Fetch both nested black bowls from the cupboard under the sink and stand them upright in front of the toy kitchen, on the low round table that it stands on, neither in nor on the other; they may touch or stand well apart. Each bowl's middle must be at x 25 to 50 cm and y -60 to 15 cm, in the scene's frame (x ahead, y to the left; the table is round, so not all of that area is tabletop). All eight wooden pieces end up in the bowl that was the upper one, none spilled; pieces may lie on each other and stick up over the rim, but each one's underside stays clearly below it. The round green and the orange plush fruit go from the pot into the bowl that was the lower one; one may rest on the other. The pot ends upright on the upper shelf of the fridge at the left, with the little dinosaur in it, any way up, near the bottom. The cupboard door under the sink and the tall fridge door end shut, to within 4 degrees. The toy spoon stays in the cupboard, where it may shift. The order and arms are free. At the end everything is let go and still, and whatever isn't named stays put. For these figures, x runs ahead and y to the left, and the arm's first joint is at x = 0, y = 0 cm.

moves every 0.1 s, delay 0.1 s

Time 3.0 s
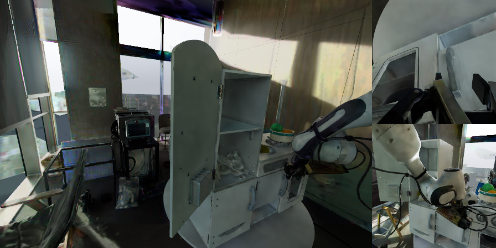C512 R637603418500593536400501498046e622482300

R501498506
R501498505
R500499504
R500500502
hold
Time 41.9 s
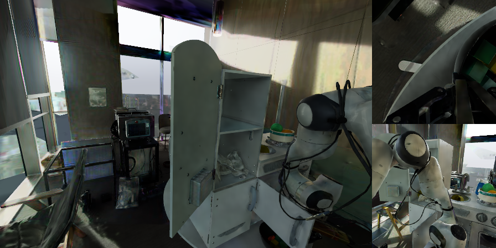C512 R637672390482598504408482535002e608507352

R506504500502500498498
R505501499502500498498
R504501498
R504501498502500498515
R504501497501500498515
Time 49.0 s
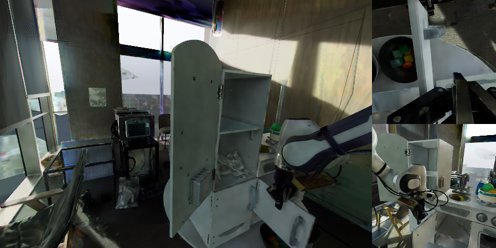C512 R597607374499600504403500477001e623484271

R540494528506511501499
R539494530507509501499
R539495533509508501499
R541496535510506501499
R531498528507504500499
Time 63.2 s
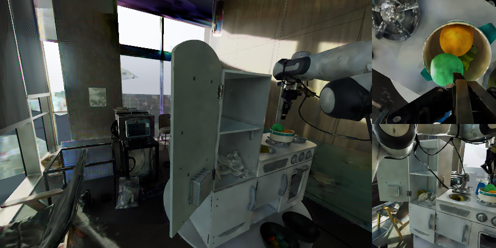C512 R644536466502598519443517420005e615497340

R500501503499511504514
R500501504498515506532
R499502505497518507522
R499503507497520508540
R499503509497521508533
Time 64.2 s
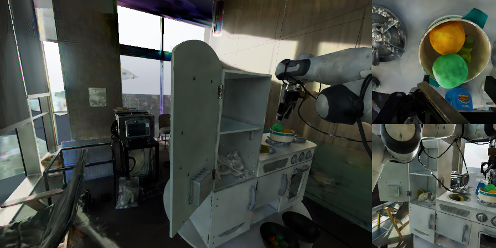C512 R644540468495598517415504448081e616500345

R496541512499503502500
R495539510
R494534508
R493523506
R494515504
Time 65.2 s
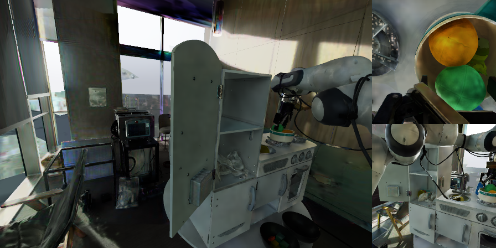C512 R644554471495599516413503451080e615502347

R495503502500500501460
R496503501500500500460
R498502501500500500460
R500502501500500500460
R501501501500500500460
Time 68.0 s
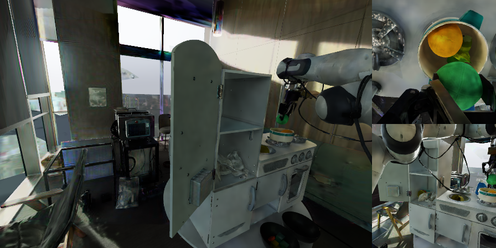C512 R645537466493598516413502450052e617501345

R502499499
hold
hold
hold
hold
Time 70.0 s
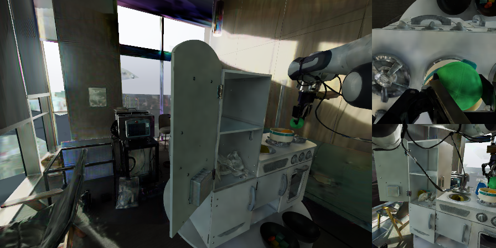C512 R656540446499599512410505456052e618488325

R503519447501502502490
R499517457
R497522457502502502490
R497528458502503501490
R496532459502503500490
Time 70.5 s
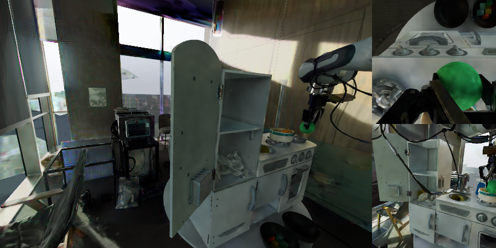C512 R660543434501599511409506460052e621484313

R493541463503504500490
R491547467504505500490
R489551471504506499490
R487555473504506499490
R487556476505507498490
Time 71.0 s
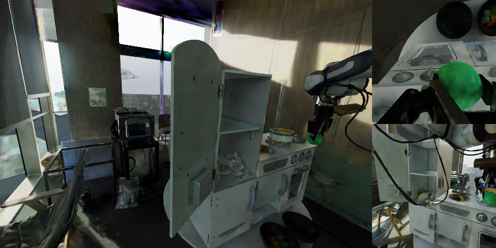C512 R663557425507599512406511469052e623482303

R487556477505507498490
R488543480504505499490
R488543479504505499490
R490544480504506499490
R490549478505507498490
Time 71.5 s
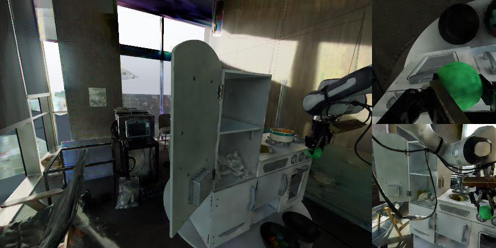C512 R662572421513598514404516479052e623482300

R490541480504505499490
R489543480504505499490
R489544480504506499490
R490549479504507498490
R490542481503505499490
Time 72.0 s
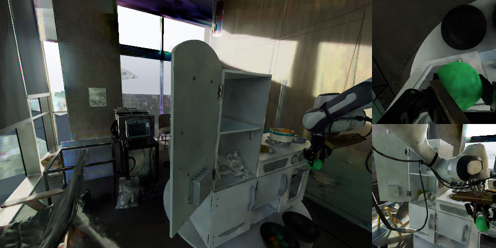C512 R663587417520597516403521489052e623482300

R490544482503505499490
R491546483503506498490
R492552482503507497490
R491544483503505499490
R491546485502505500490
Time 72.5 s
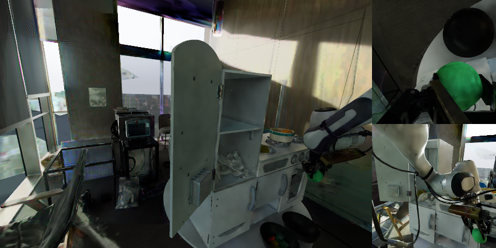C512 R663601413526595516404526499052e622482304

R491547486502505501490
R492552487501505501490
R491543488501503501490
R491545490500502503490
R491546493499502504490
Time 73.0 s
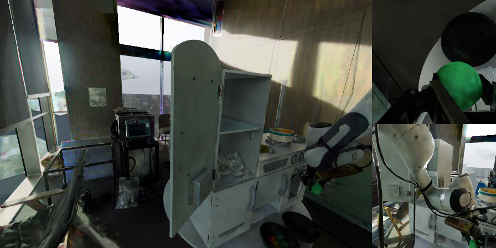C512 R663615411528595515404527505052e621484313

R491551494499502506490
R491542494499502506490
R492545497498501507490
R493545499497500507490
R495549502497500508490
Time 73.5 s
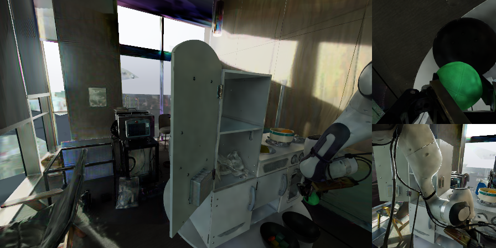C512 R662630411523597511403522508052e621489326

R496540501498500506490
R497543502498500506490
R498544502498500506490
R497548502498500507490
R498539501498499506490
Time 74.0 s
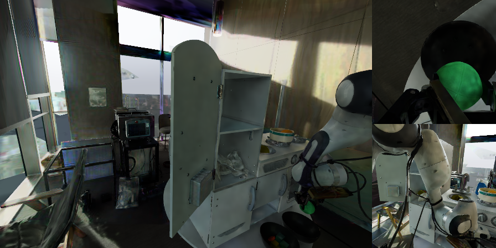C512 R661645412516598507402515509052e623496338

R499541501498500506490
R499542502498500506490
R498547503498500507490
R498537502499500506490
R499540502499500505490
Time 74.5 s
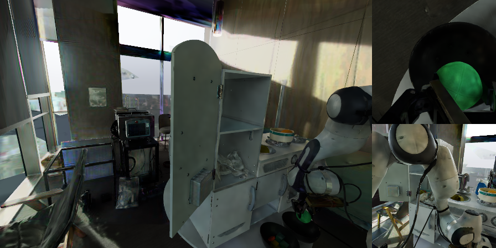C512 R661661414509600503401508510052e629506348

R499542502499500505490
R498539501499500505490
R498538500500500504490
R499536500500499503490
R499527499
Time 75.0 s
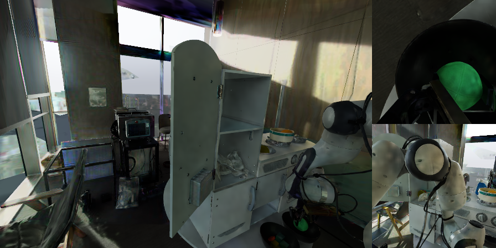C512 R661674415504600500401504511052e634515355

R499519498
R498510498
R498504497
R498500496
R498499495
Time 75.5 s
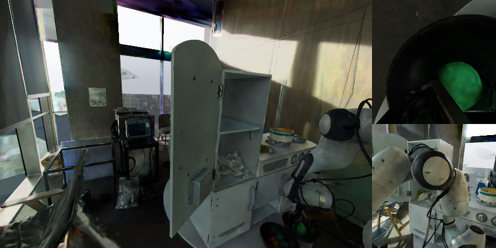C512 R661679416503600500401503511052e636520358

R498499495501499501520
R498499494501500501520
R498499493501500501520
R498499494500500500513
R498498495
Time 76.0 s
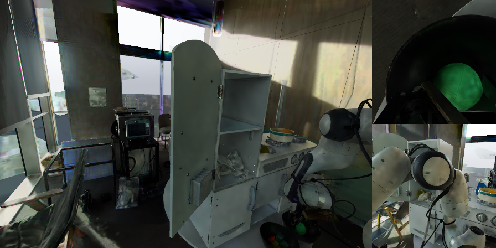C512 R661680415503600501401502511072e636520358

R499497498
R499496499
R499496500
R499496500
R499497500
R499498500
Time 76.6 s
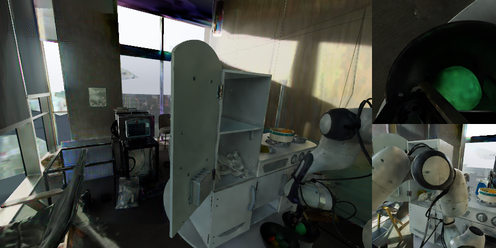C512 R661679415503600501401502511072e636520358

hold
R500494499
R501488498
R502471498
R503456496
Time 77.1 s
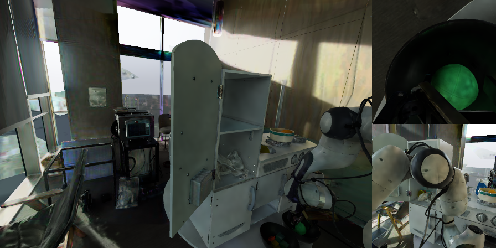C512 R660677415503600502401503510072e635516356

R502444495
R502437493
R501446492
R500459492
R500477492
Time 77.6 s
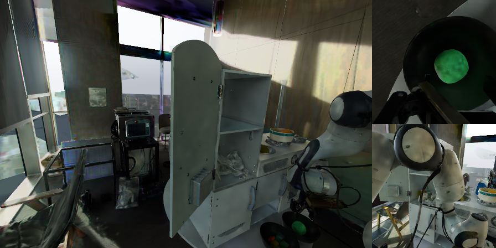C512 R661657415503600503401502511072e632505347

R501491493
R502499494
R503502496
R503501498
R503500501
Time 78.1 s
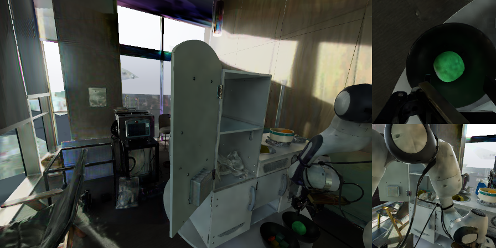C512 R661655413502600501401502511072e631502345

R502500502
R502500503
R502500503
R502500503
R501500502
R501501502
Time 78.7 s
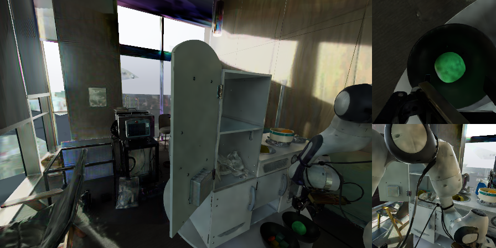C512 R661655413503600501401503510072e631502345

hold
hold
hold
hold
hold
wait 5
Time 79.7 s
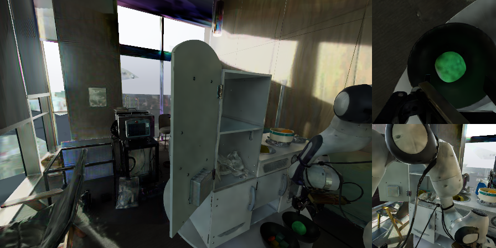C512 R661655414503600501401503510072e631502344

hold
R500493500501499500500
R500487501501498500500
R500470502502494500500
R500453502502491500500
R499433501502487500500
R498419500503485501500
R498412498503483501500
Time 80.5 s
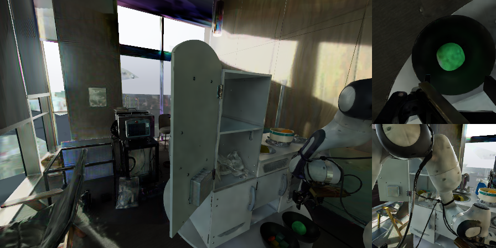C512 R662642418504600503400504501072e629497338

R497410496503483501500
R496412494503482501500
R495414494504482501500
R494417495504482501500
R494418497504482501500
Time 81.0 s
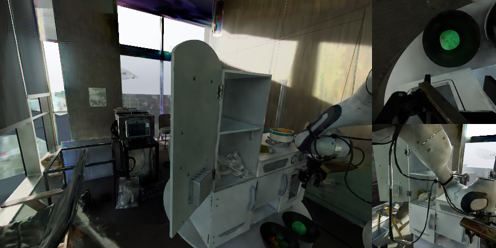C512 R663611419504600507402505481072e624487320

R493418499504482501500
R493418500504482501500
R493419501504482502500
R493420502504482502500
R492422506503481503500
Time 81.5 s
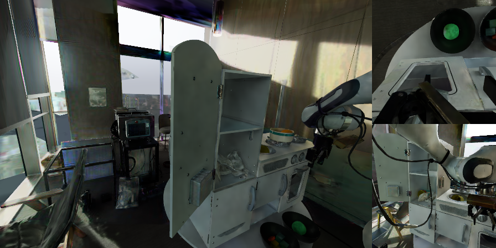C512 R664581420504599511408508461072e620482307

R492424510503481503500
R490429521501479502500
R488434531500477501500
R485441544498474501500
R484446555497472500500
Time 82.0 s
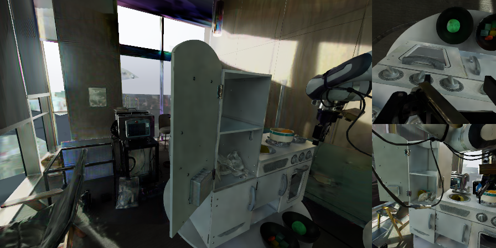C512 R662553425503599512420510441072e619483306

R483455564496472499500
R483461570496473499500
R482474569497477499500
R481483566498480499500
R483490559499484499500
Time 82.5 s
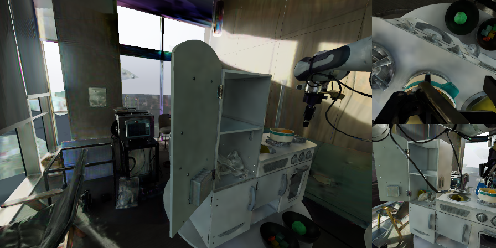C512 R656539444502600509440509420072e622488323

R487494544499488499500
R488496537500490499500
R489497532501492500500
R488497530501492500500
R488497527501493500500
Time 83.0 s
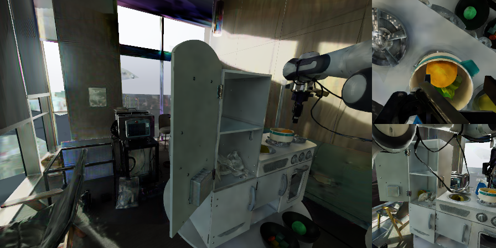C512 R653538456503600509447509415072e624495336

R489498524501493500500
R490499521501494500500
R492499516501495501500
R493498514501495501500
R492498514501495501500
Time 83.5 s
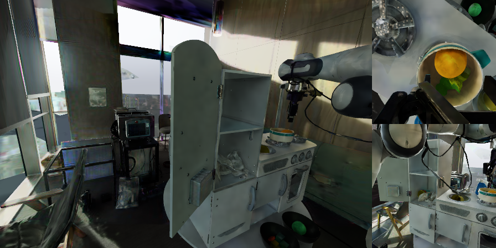C512 R651538461503600509450509414072e624499342

R491498515501495501500
R490499515501494500500
R491499513501495500500
R493499511501495500500
R494499508501496501500
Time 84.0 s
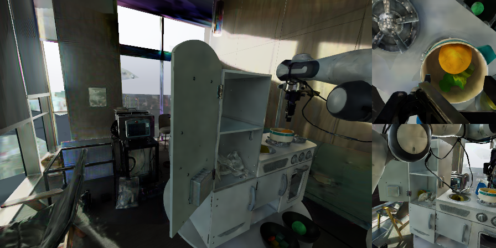C512 R650538464503600509451509413072e624502345

R495499506501496501500
R495499505501496501500
R495499505501496501500
R495499504501497501500
R496499503
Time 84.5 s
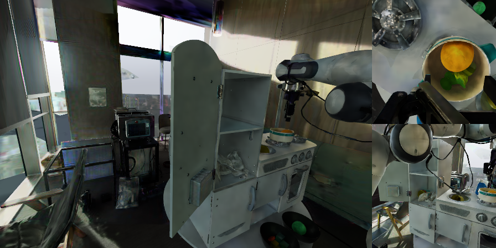C512 R649538465503599510454510412072e624502346

R498500502
hold
hold
hold
hold
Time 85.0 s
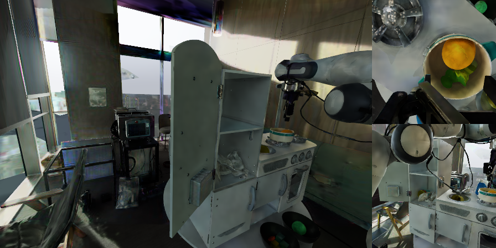C512 R649538466503599510454510412072e624503347

R499504499
R499508499499501501500
R499519499498503502500
R499529498497505502500
R499539496497507502500
R499545496497508502500
R500544495499508502500
R502540493499507502500
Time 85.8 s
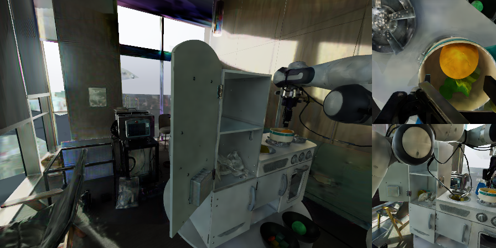C512 R649551466502600505450505413072e625503347

R503531492500505501500
R504522490501504501500
R502513490502504501500
R501507490502503501500
R499502490502503501500
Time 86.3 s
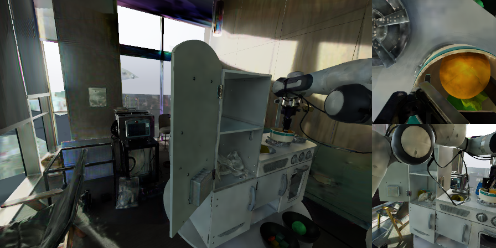C512 R650560466501600503448504414072e625503347

R499500491502503500500
R498499492502503500500
R498500492501503500500
R498500493501503500460
R498502492500502501460
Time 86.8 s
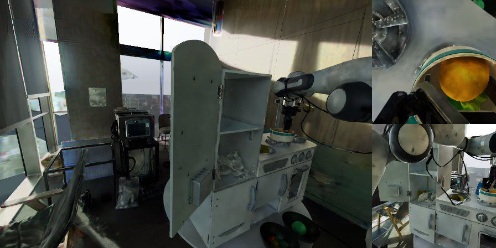C512 R651558465502600506447506415065e625501345

R498505492500501501460
R498509494499501500460
R498510496498500500460
R498508498498500500460
R499506499498500500460
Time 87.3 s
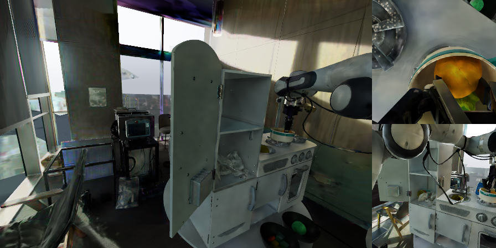C512 R650559463501600506446506416046e624499343

R499505500499500500460
R499505500
R499505500
R499505500
R499505500
R499502500
R498499501
R497489501
R495480502
R495463501
R497449501501500500490
R500442501
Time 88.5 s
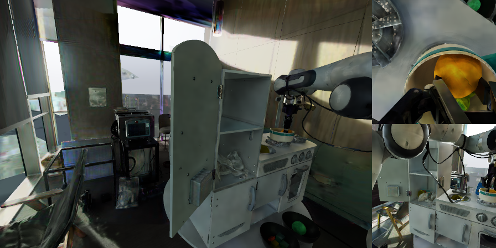C512 R648553462501600505446505416046e624499343

R503442500503500499490
R503453500
R504464501
R504478501
R504487503
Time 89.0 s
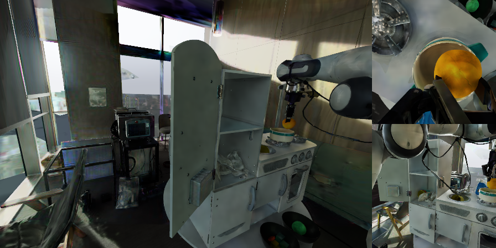C512 R648538461502600508446508416046e624499343

R504493504
R504495505
R503495505
R504494505
R504493506
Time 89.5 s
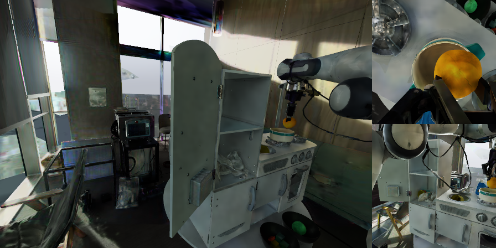C512 R648539461502600506446506416046e624500343

R504490506
R503487506503499500490
R502486503503499500490
R501489501
R501494500
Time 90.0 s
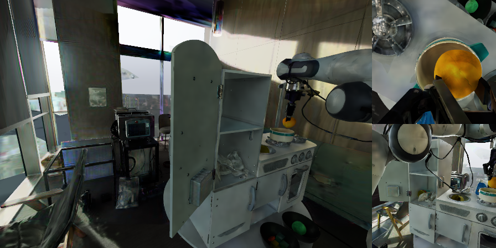C512 R649537462502600508446508416046e624502346

hold
hold
R499502499
R498502499
R498502499
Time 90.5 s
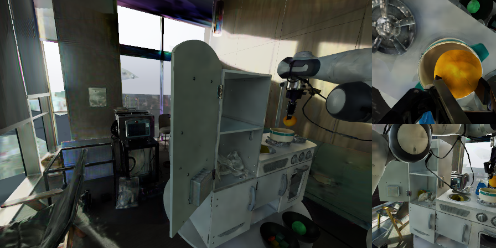C512 R649536462502600508447508416046e625502345

R498502499
R499502499
hold
hold
hold
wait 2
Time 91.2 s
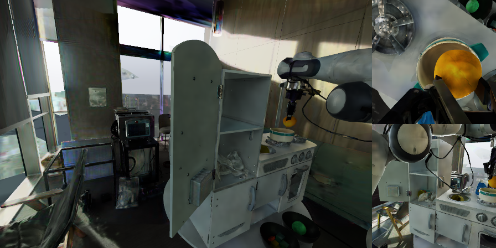C512 R649537462501600508447507416046e625501345

hold
R502500494
R504501489500501500490
R509505476500503500490
R514507464500504500490
R513507463501504500490
R514508457500505500490
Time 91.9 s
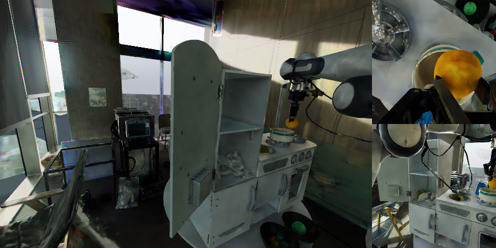C512 R653539455501600507444507417046e624496337

R514510453500505500490
R516512450500506500490
R512510459501505500490
R512512459501505500490
R512514458501505500490
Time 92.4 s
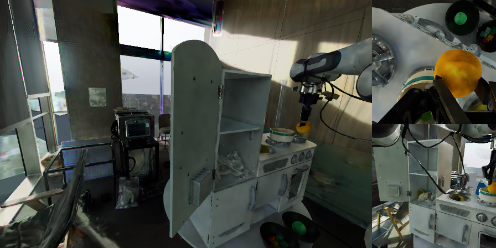C512 R658542442502600506440506420046e623488324

R514517456501506500490
R514525458501507500490
R512531461501508500490
R509533466501509500490
R506538472501509500490
